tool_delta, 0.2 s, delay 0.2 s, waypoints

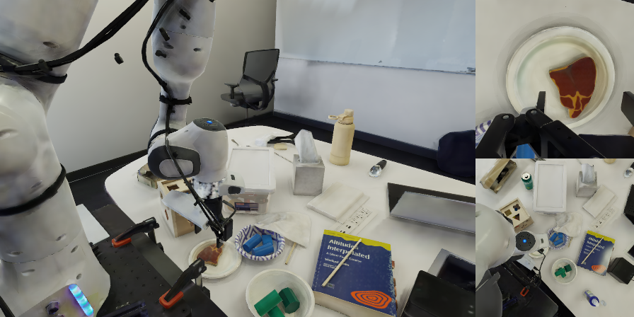R -92 537 598, -8 100 6, -79 -10 61, 78. Camera 622, -1 44 90, 100 2 0

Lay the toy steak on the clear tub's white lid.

R492498517499500497499
